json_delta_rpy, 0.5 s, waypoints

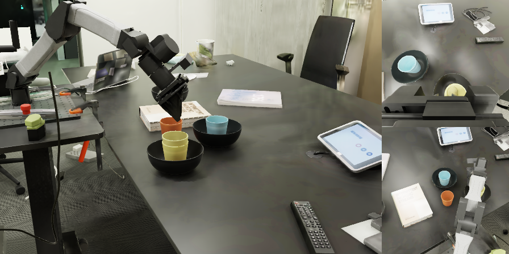R 486 -341 157, 61 -23 -76, -32 -95 3, 36. Camera 246 -1440 556, 23 90 -36, 97 -25 0

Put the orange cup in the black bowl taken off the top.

{"arm": {"position": {"x": -12.0, "y": 114.6, "z": -27.0}, "rotation": {"roll": 6.3, "pitch": -6.4, "yaw": 7.8}, "grip": 0.49}}
